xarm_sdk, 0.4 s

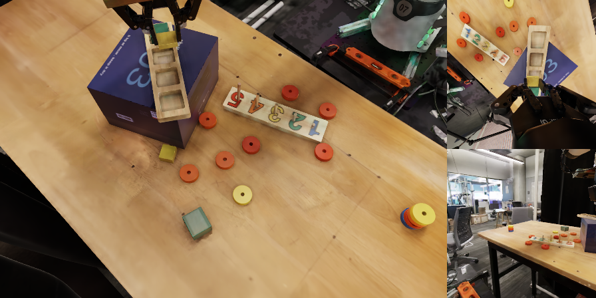R 633 -162 177, -2 -2 -100, 88 -47 -1, 31. Camera 830 208 556, -30 -35 -89, -75 66 0
arm.set_servo_cartesian([633.3, -162.2, 177.0, -179.4, 1.7, 61.8])
arm.set_gripper_position(318)

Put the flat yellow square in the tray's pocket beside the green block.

arm.set_servo_cartesian([647.3, -165.1, 160.8, -179.7, -0.3, 61.9])
arm.set_gripper_position(0)
